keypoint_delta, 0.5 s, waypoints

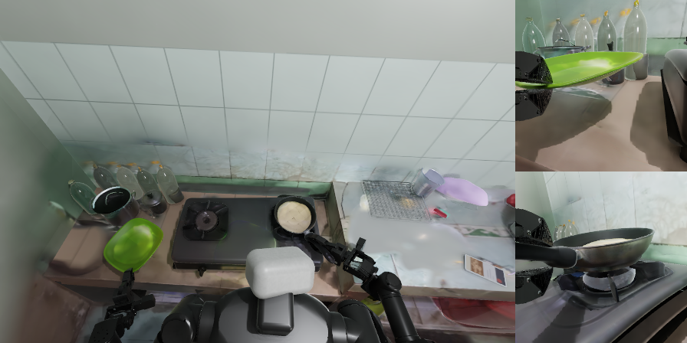R 274 1052 476, -74 30 61, 14 95 -29, 26. L -560 1166 365, -22 37 90, 9 93 -36, 4. Camera 1310, 2 76 64, 100 -3 0

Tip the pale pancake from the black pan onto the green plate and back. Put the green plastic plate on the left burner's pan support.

R500500500504525493496475508 L514473505499496502500505498
